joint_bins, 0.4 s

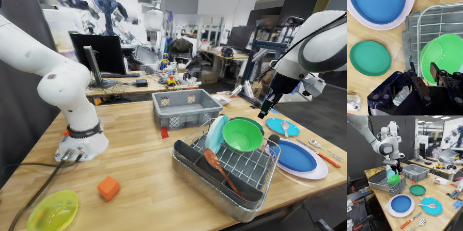R joints -12 12 18 -134 1 152 -22, 539 70 223, 9 8 -99, -44 90 3, 36. Camera 177 574 527, 80 -25 -55, -28 -96 3

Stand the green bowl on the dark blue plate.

131 130 128 132 128 126 134 104
